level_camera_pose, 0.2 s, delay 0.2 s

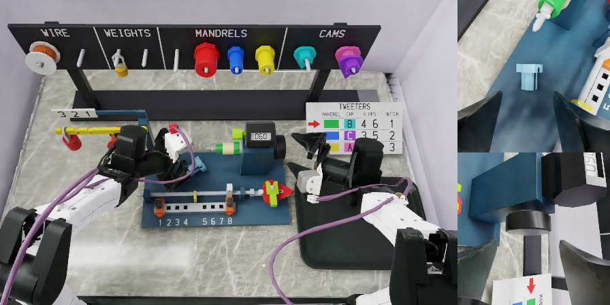R 186 813 420, -88 25 40, -2 -86 50, 85. L -93 863 410, 74 51 44, 51 1 -86, 70. Camera 951, 2 89 46, 100 -3 0
R547703355412525540498414550085 L477716353574551544551501414070

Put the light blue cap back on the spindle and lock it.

R543704358413524543499412548086 L480721355574549545551502414054
